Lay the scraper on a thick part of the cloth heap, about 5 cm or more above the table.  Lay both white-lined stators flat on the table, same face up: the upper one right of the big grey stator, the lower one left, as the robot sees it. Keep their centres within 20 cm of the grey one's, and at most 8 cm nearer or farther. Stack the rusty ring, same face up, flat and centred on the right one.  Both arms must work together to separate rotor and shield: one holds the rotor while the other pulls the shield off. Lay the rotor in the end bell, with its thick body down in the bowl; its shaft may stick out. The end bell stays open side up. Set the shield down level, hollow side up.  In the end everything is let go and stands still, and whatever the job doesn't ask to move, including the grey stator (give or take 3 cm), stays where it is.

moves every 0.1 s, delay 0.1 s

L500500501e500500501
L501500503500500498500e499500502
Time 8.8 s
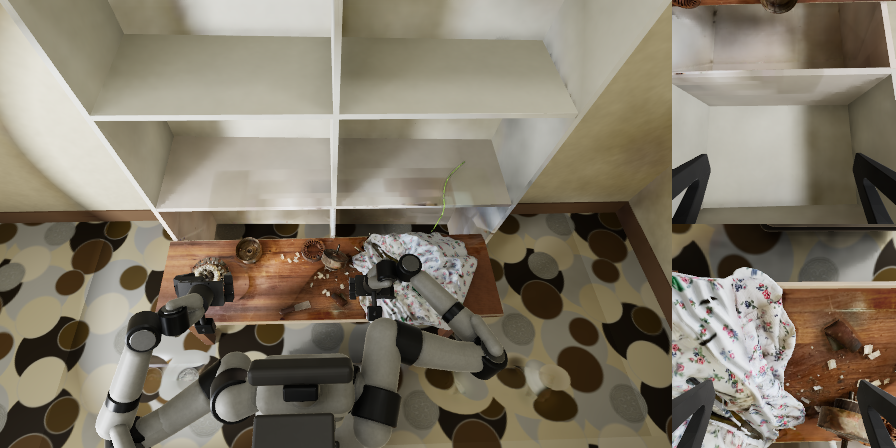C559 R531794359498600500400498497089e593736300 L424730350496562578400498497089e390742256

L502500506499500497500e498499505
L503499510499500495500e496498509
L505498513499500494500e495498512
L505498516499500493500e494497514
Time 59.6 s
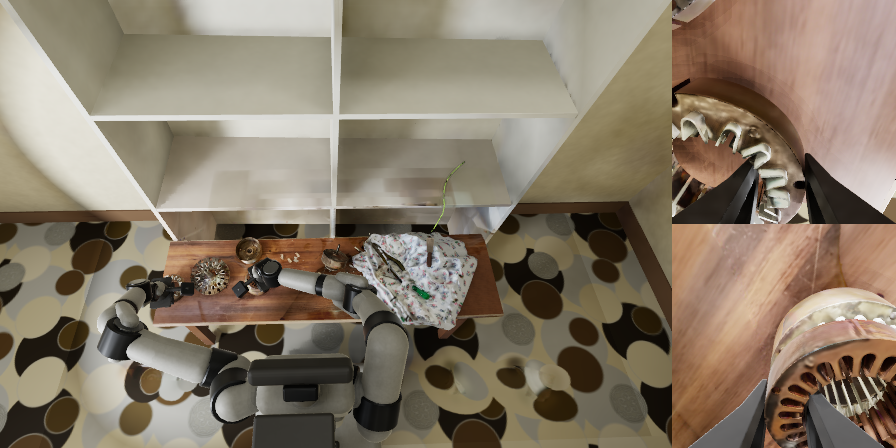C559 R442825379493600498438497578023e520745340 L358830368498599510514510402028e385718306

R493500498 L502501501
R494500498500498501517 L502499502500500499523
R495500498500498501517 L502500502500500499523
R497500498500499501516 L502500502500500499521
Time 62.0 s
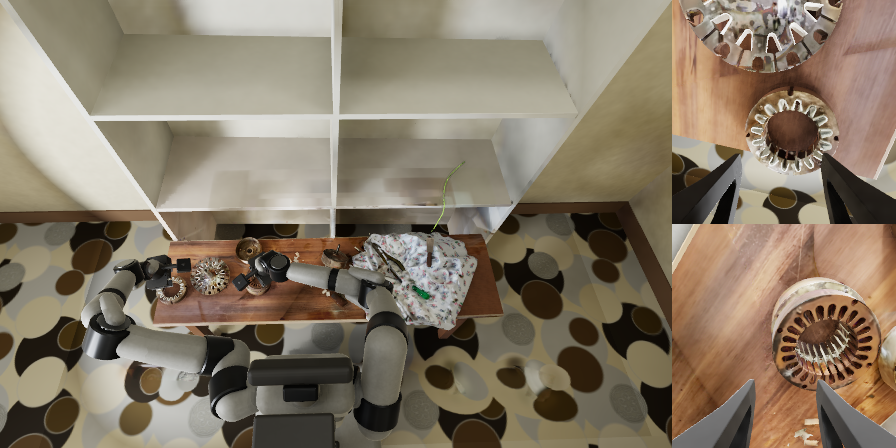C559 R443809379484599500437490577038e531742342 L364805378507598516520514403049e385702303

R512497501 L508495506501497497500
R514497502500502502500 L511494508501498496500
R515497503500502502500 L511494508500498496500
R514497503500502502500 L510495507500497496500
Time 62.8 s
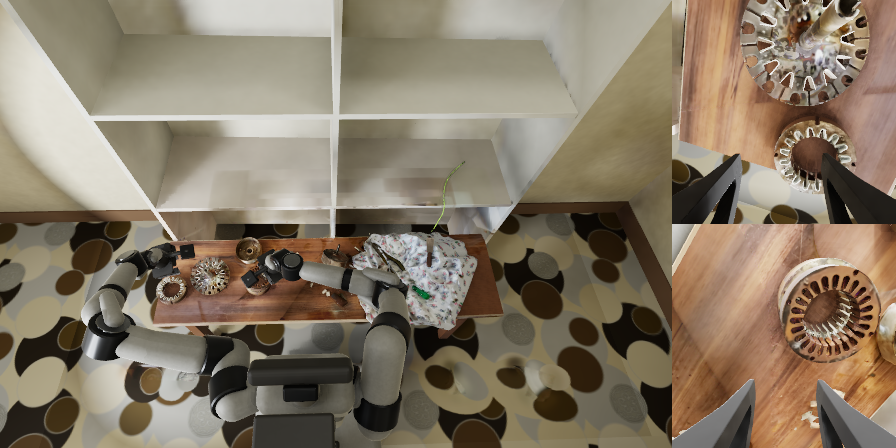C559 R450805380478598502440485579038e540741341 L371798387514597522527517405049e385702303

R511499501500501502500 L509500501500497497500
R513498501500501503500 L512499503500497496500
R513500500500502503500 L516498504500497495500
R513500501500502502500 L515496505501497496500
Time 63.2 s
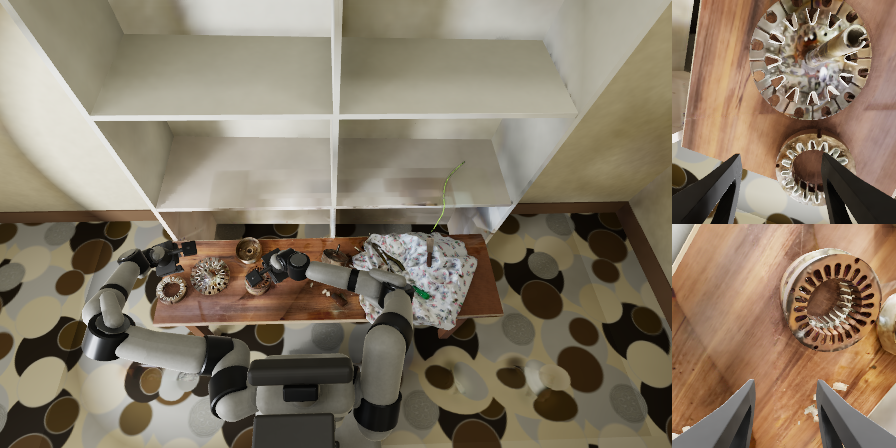C559 R453804381475597503442482579038e545741340 L374797389517596524531518407049e385702303

R513499500500501502500 L515498503501497496500
R513498501500501503500 L515497505501497495500
R510500501 L510498504501498497500
R510501500499501501500 L511501500500499497500
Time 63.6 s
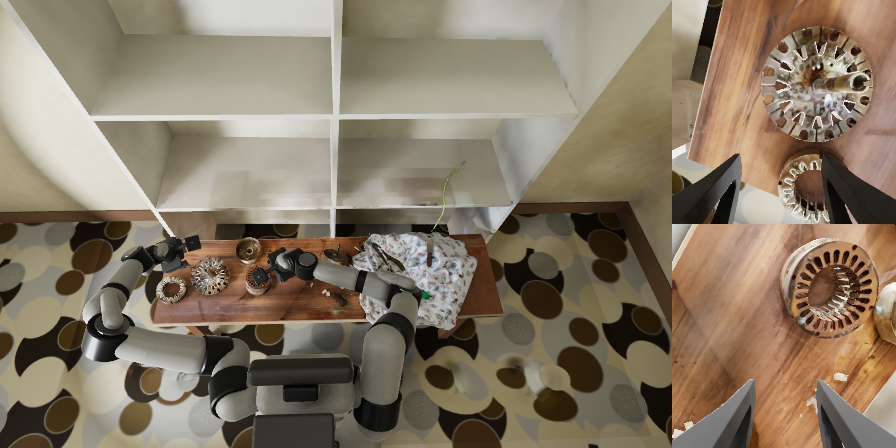C559 R456803381471596504444479580038e549742338 L379794391521594527535518408049e385702303

R509499500500501502500 L514503497500498496500
R511498501500501503500 L517503497501497496500
R513499501500502503500 L517501498501497496500
R513499500500502503500 L516503496500497496500e496504494
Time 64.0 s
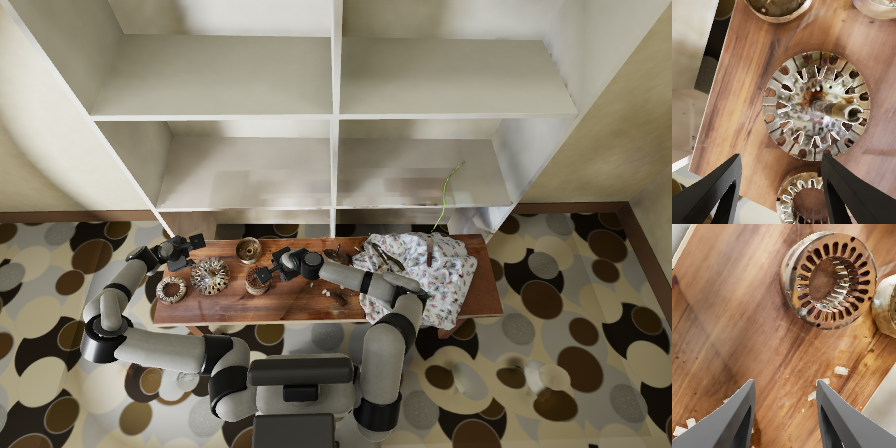C559 R459802382468594505445477581038e553742337 L384794392524592530538519409049e385702302

R512499500 L516503496500497496500e496505493
R512499500500501502500 L517503497501498496500
R509499500 L512502498500499497500
R510500500500501502500 L511503496500498497506
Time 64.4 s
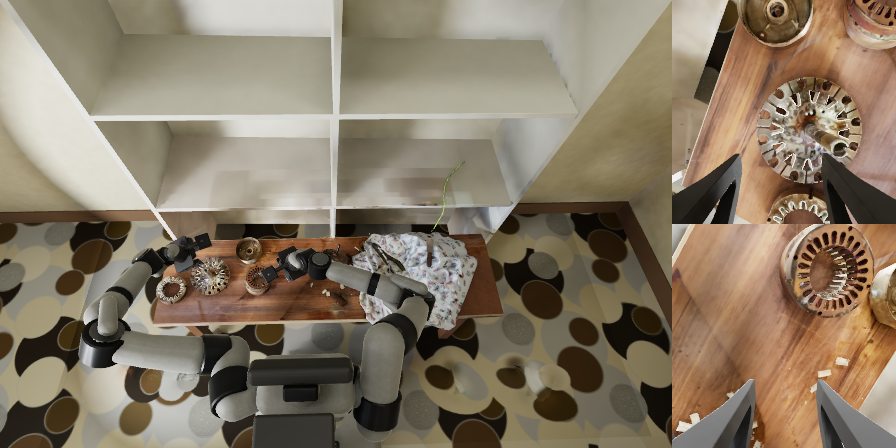C559 R462800382464593506448475581038e557742335 L390793392528590533541519411049e384702300

R510499500500501503500 L513504494500497497506
R512498500500501503500 L517505494500497496500
R513499500500501503500 L516504495500498496500
R512499500 L516504494500498496500
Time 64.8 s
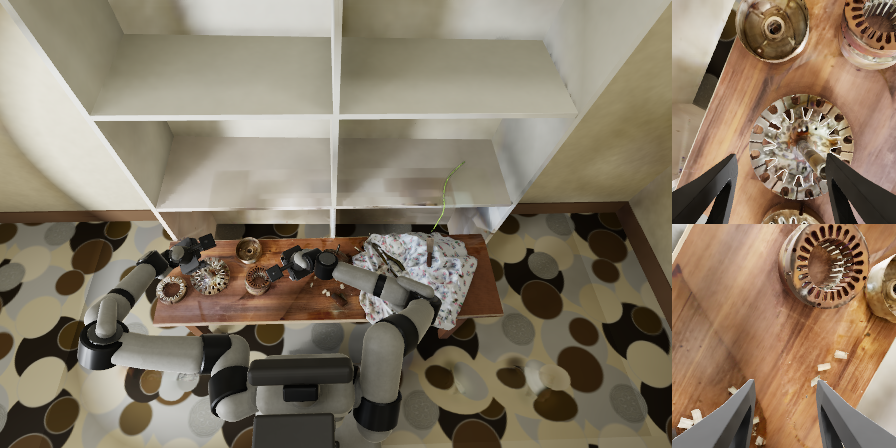C559 R465799382460592507450472582038e561742333 L395794392530589535545519413055e384702299

R512499500500501502500 L517504494500497497500
R511498500500501503500e511503491 L517504494500497497500
R509499500e509504492 L513504495500499497500
R510502499500501502500 L511505494500498497500
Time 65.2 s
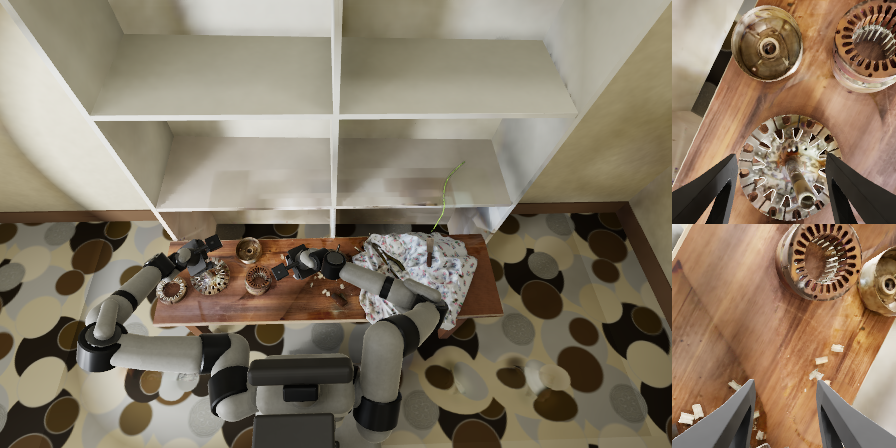C559 R468798383457590508452469582038e565742330 L401794391533587538548519414055e383703298

R510500498500501502500 L514505494500498497500
R513499500500502503500 L518505493500498496500
R513498500500501503500 L516504494500498496500
R512499499500501503500 L516504494500497496500
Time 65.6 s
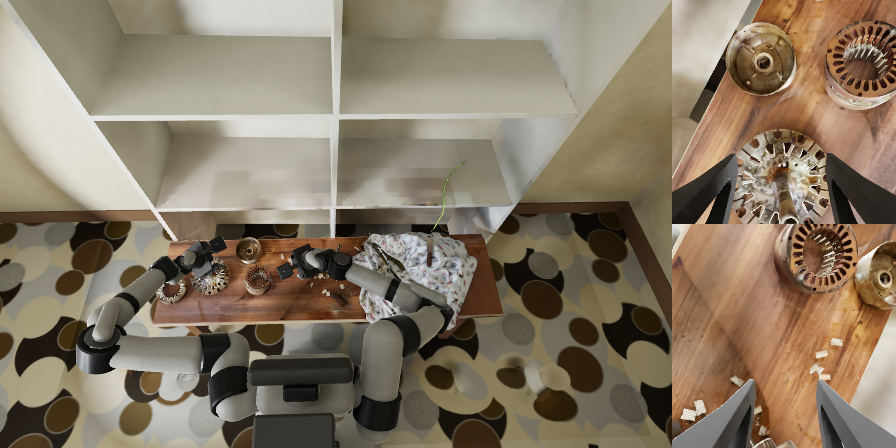C559 R471797383453588509454467583038e568743328 L406794391535585540550519416055e383703297

R511499499500501503500 L517504494500497496500
R511499500500501503500 L517504493500498496500
R509500499 L512505494
R509499499500501502500 L512505494500498498505
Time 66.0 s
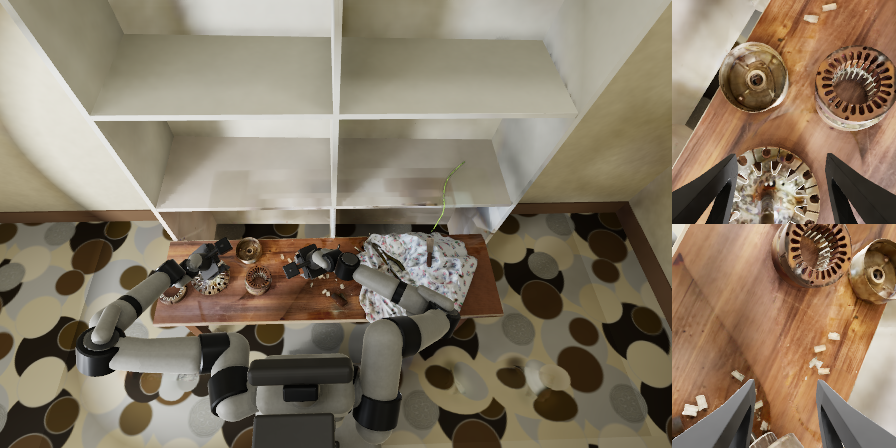C559 R475796384450586510457465583038e572742325 L411794390537582543554519418055e382704296

R509498499500501503500 L515504495500498497505
R512498499500501503500 L519504493500498496500
R513500498500501503500 L516504494500498496500
R512499498500501503500 L518504494500498496500
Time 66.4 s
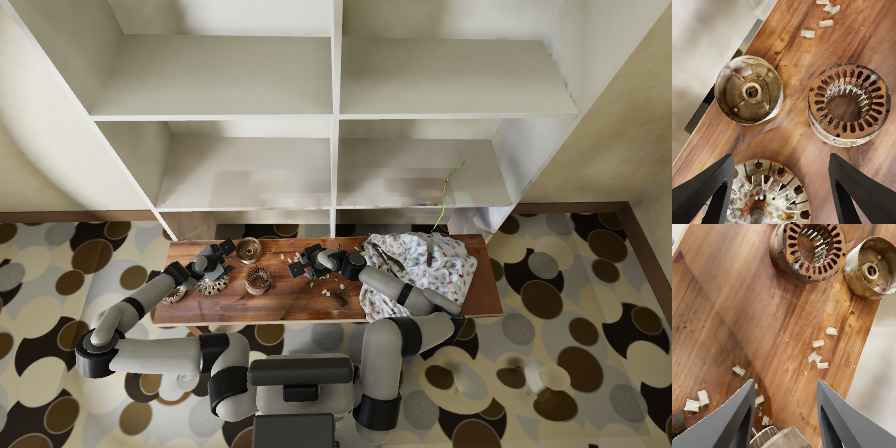C559 R477795384446583511459462583038e575742323 L416794389539580546557519420059e382706295

R512499499500502503500 L517505493500498496500
R511499499500502503500 L518506493500498496500
R509500499 L513505494499499497500
R509500498500501502500 L514506493499499497505
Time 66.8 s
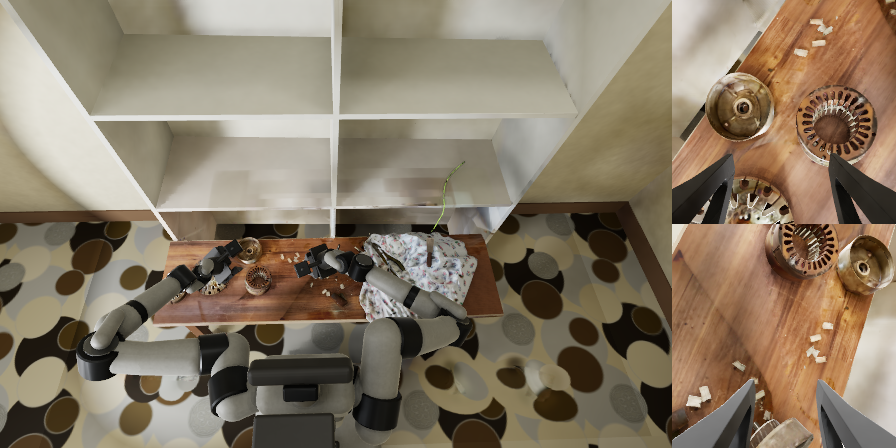C559 R481794384443581513463460584038e578741320 L422794389541577549559518422059e381708295

R509498498501501504500 L515504494500498497500
R511498498501501504500 L519505493500498496500
R513500498500501503500 L517506493500498496500
R512499498500501503500 L517506492500498496500
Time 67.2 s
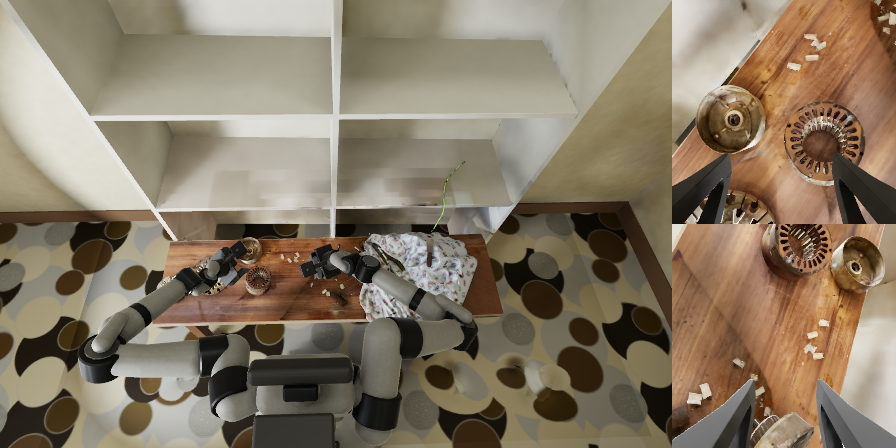C559 R484793384439578515466457584038e581740317 L427794388542574552562518424063e381712294

R511498498500501504500 L517506491499498497500
R511499498500501504500 L518505493500498497500
R509500498 L513506493
R509500497500502502500 L513509491498499497500
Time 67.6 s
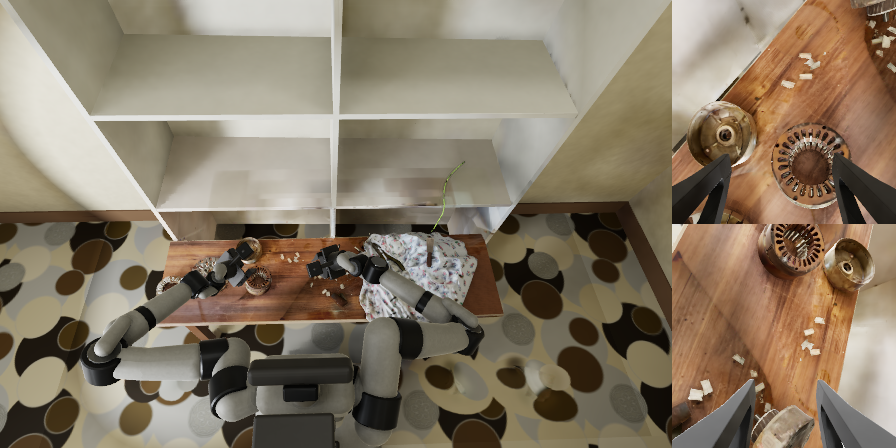C559 R487792384435574516469455584038e583739314 L433794388544571555565517426063e380715293

R508497497501502504500 L516506492499499496500
R511498498500501504500 L518505492500499496500
R512500498500501504500 L519506491500499496500
R512499498500502504500 L519505493500499497500
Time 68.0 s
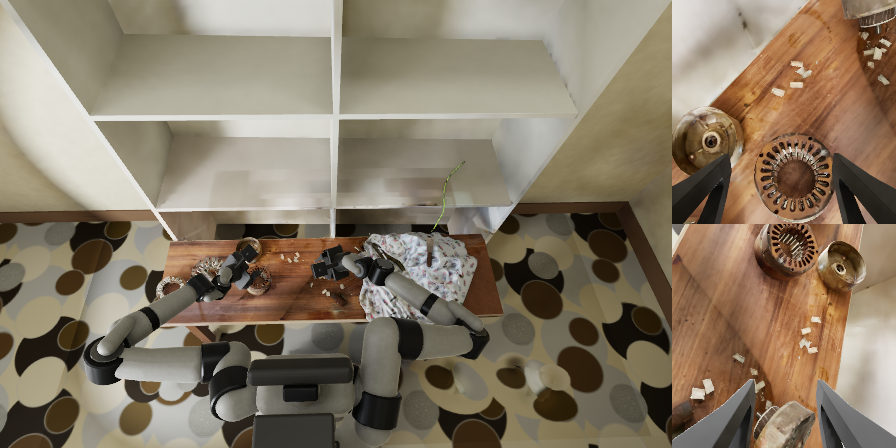C559 R489790383431570518473452584038e586737312 L438795387545569557568515428063e381717294

R513501497500502503500 L519504493500499497500
R512499497500501503500 L519505492500499496500
R508498498500501503500 L514506492500499497500
R508499498500501503507 L514505492500500497506
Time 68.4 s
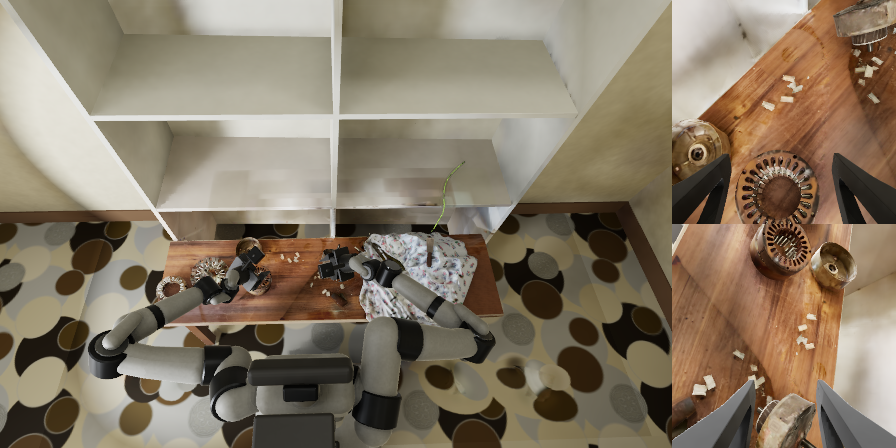C559 R493790383428566520478451584038e588735309 L443796386546566560571514431063e382717297

R508499496501501504507 L516504493500499496506
R511499497501502504505 L519503493500499496500
R512500496500502504500 L519506492500499497500
R511499496500502505500 L519505492500499497500
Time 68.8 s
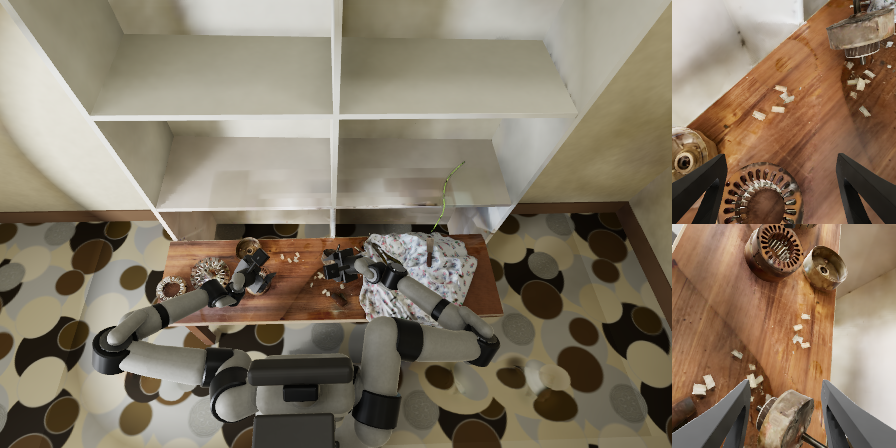C559 R496789382424562522482448584044e589734307 L448796386547563562573513433068e383717300

R511499497500502505500 L519506492500499496500
R511500497500502504500 L519505492500499496500
R509501498 L514505493e506496513
R510502498500501502500 L514505493500500497500e507495514
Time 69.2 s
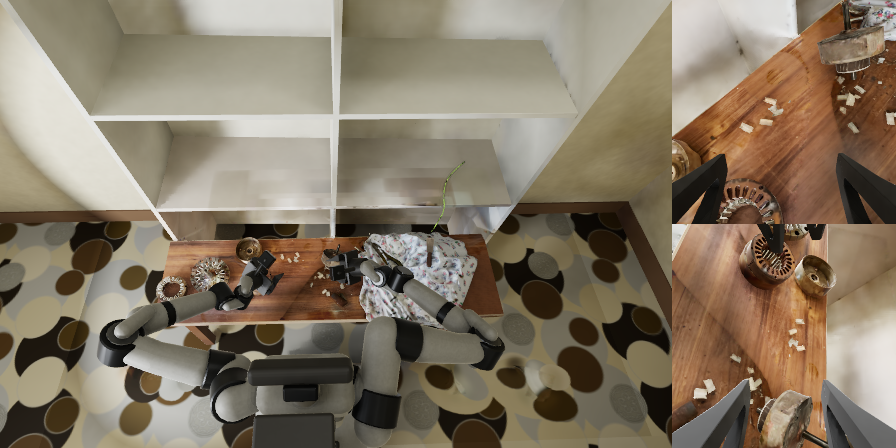C559 R498787381421556524487447584045e591732304 L454796385548559565575511435068e384718304

R511500498501502504500 L515506493500499497500
R513500498500502504500 L518506494500499497500
R513502497500502504500 L519507492499499496500
R512500498500502504500 L517507494500499496500
